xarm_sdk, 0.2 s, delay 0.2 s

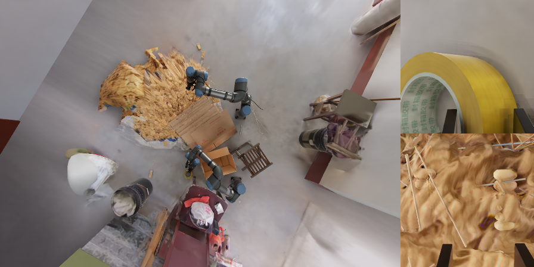R 690 -636 391, 7 6 -100, 49 87 8, 43. L 660 367 35, 35 59 -73, -8 -75 -65, 39. Camera 536 -86 1701, 0 -4 -100, -100 -8 0
right.set_servo_cartesian([690.3, -635.9, 391.1, 175.2, 1.7, 150.7])
right.set_gripper_position(421)
left.set_servo_cartesian([659.8, 366.6, 35.0, -138.0, -12.7, -17.2])
left.set_gripper_position(383)

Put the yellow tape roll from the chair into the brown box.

right.set_servo_cartesian([690.2, -635.8, 391.3, 175.2, 1.7, 150.7])
right.set_gripper_position(423)
left.set_servo_cartesian([659.4, 366.1, 34.1, -138.4, -12.4, -17.2])
left.set_gripper_position(4)
